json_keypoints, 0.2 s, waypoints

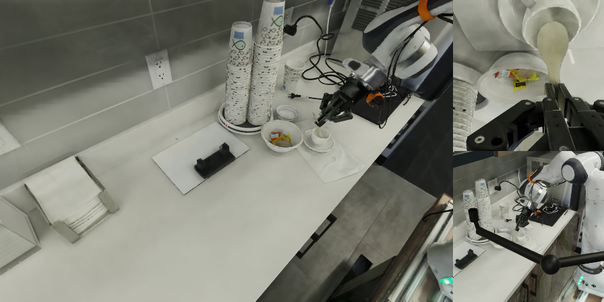R 517 -22 118, 21 58 -79, -93 36 2, 10. Camera 269 607 620, 50 -43 -75, -63 -78 3
{"arm": {"points": [492.3, -91.1, 212.4, 531.4, -27.4, 117.3, 503.2, -16.5, 117.9]}}

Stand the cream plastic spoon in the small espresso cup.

{"arm": {"points": [495.7, -86.5, 198.0, 529.7, -27.3, 98.7, 511.0, -19.9, 98.8]}}
